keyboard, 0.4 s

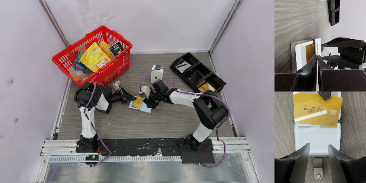R 47 918 440, -64 75 18, 27 -1 96, 40. L -51 915 482, 89 20 40, 24 -97 -6, 0. Camera 952, -3 86 50, 100 3 0

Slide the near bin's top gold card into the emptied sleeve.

L> x1
